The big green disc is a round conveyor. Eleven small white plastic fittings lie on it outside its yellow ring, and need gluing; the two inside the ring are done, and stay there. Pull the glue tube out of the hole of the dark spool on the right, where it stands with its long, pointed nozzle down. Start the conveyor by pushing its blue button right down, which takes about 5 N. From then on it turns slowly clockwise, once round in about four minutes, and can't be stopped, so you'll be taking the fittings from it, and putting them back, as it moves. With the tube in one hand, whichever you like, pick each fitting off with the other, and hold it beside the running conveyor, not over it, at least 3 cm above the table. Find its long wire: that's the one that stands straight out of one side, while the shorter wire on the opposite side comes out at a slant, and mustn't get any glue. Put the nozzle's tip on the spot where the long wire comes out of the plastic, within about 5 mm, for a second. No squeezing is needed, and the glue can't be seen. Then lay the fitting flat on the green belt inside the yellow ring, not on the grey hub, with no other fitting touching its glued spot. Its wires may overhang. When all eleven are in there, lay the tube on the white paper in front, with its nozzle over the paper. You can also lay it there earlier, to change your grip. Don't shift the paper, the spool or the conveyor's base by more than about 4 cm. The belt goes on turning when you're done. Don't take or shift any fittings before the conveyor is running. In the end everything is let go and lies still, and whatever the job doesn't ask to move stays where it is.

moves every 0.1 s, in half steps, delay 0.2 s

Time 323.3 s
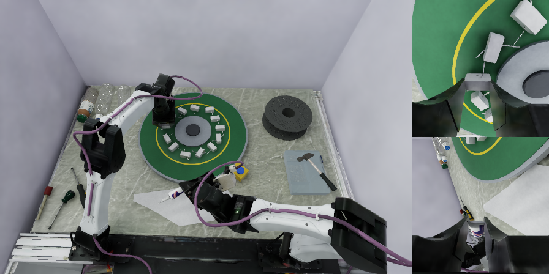C557 R484686324456555571543582464026 L459704398501593537600498503038

R559536486441508480500 L492524498498496505490
R559540486443508479500 L491522500
R559550486443508479500 L493522499498498505516
R556556485442508477500 L493520499497498504516
R556558485442508477500 L495516498499498503516
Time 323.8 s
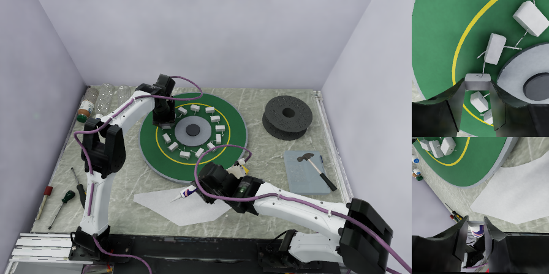C557 R492689325464576554547565440026 L459705399501593538600498503038

R553554484444510476500 L496512500
R550550484446510477500 L496504500
R549550482446510477500 L495496498
R542554481448508476500 L495468498
R537558480448508476500 L495438498
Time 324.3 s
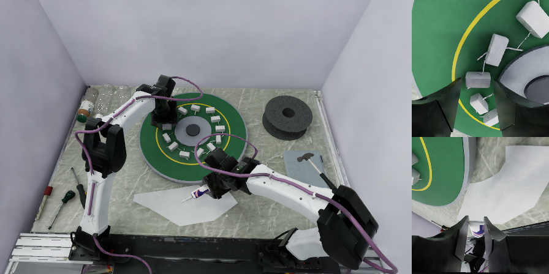C557 R502699326479594527547534419026 L458706399500593537600499504053

R525554479459504479500 L495416498
R520548478471502484500 L493410495
R516540480481500490500 L480430481494500506500
R513534486488500495500 L467448470489500506500
R514532488490500494500 L457462464488500507500
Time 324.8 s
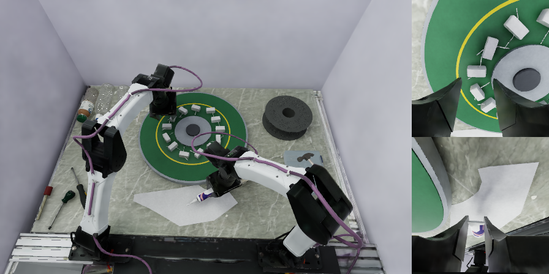C557 R506708325490599507545511411026 L459695402501591541600497504053

R514532488493500495500 L450460464489500506500
R516530487492500493500 L459456472495502503500
R516526487492500493500 L471450477
R516524487492500493500 L485450481504506500500
R516522487492500493500 L495450482506506499500
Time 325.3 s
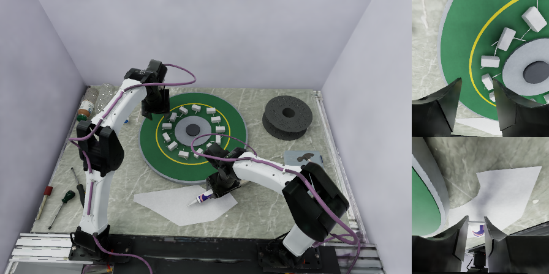C557 R506711325490599506545510411026 L452691399497594535600500507053

R517522486492500493520 L500454484504506500500
R517520486492500493520 L499460487504506498500
R518520483491500491517 L500464488504506498500
R518520483491500491500 L500464488504506498500
R520520482491500491500 L501464490504504498500
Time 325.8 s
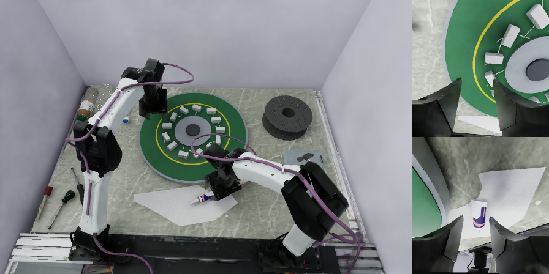C557 R505711326489599506545510411045 L451689398497594535600501507053

R518520483491500491500 L502470492
R516508487493500495500 L504482495
R510496492 L504494500
R507468496 L505502502
R503448496 L504502503
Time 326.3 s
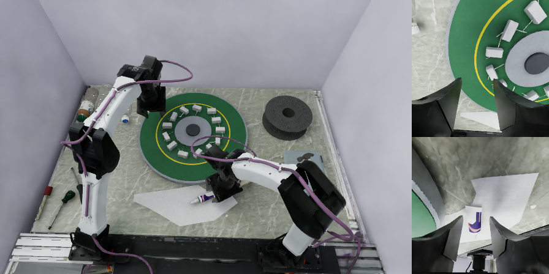C557 R507714324492600503545507411045 L450684396498593536600500505053

R500446500 L504504503
R494432506 L504504503
R494430506505498504500 L503508501
R494430506505498504500 L503508501
R494434506505500504500 L501508502
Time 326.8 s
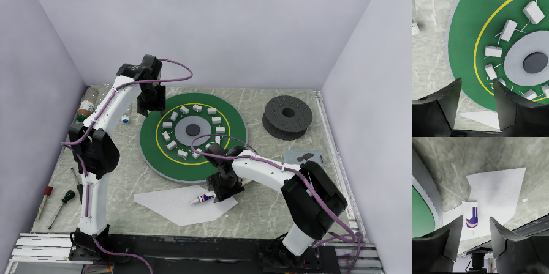C557 R508710323494600500545503411045 L450683396499593537600500505053

R496442505505500504500 L501508502
R499448503 L500508500
R497450504505500504500 L500510500
R496450505506500503500 L500510500
R494448506507500505500 L500510500
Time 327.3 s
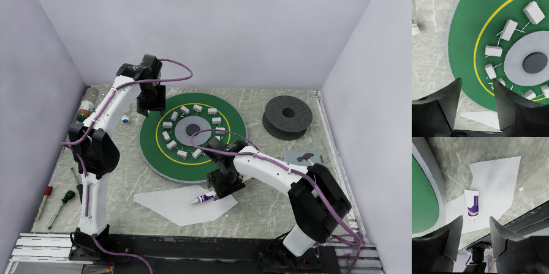C557 R508704323495600500546502411045 L450683397499593537600499505053

R493450508507500505500 L500510500
R494456506506500506500 L500510500
R494460506506500506500 L500508500
R494466506506500506500 L500508500
R494468506507500505500 L498508501
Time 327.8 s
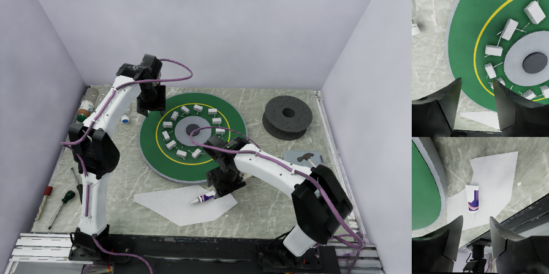C557 R508701323495600499545502411045 L450683397499593537600499505053

R493466508508500507500 L498508501
R491466509508500507500 L500508500
R493470508508500507500 L500504500
R494482506505500504500
R500496500
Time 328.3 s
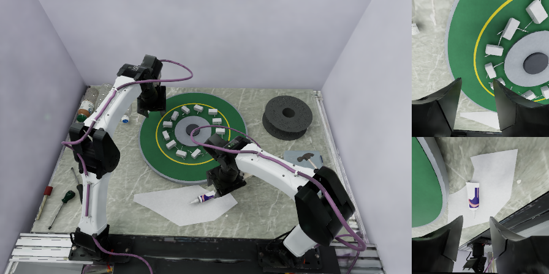C557 R508698324493600501545504411045 L451684397498593537600500505053

hold
R500504500
hold
hold
hold
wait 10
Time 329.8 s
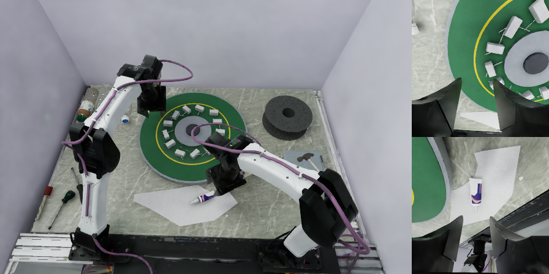C557 R507696324492600502545506411045 L451684397498593537600500505053

hold
hold
hold
hold
hold
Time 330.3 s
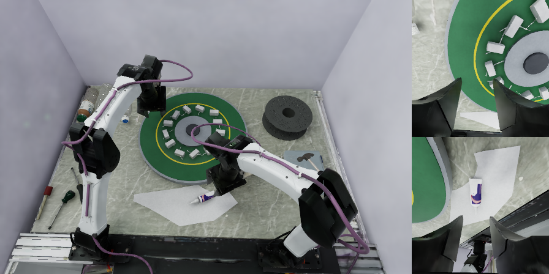C557 R507696324492600502545505411045 L450684397498593537600500505053

hold
hold
hold
hold
hold
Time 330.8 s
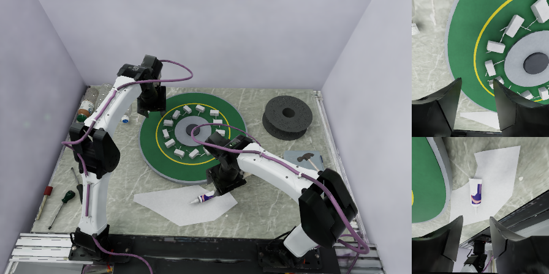C557 R507696324492600502545505411045 L450684397498593536600500505053

hold
hold
hold
hold
